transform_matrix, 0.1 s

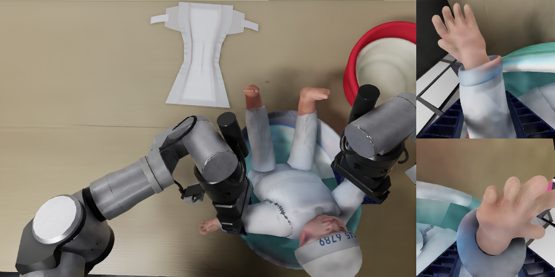R 314 -329 154, -36 -19 -92, -65 -65 39, 62. L 243 -76 158, -53 -29 -79, 84 -25 -48, 60. Camera 321 9 970, 14 1 -99, 1 -100 -1
right matrix: 0.668 -0.653 -0.356 0.314 -0.736 -0.651 -0.187 -0.329 -0.109 0.387 -0.916 0.154; gripper: 0.062
left matrix: 0.059 0.843 -0.535 0.243 0.923 -0.250 -0.292 -0.076 -0.380 -0.476 -0.793 0.158; gripper: 0.060

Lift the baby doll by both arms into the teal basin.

right matrix: 0.671 -0.637 -0.380 0.313 -0.733 -0.647 -0.212 -0.328 -0.111 0.420 -0.901 0.147; gripper: 0.022
left matrix: 0.058 0.829 -0.557 0.246 0.920 -0.261 -0.292 -0.082 -0.388 -0.496 -0.777 0.155; gripper: 0.019
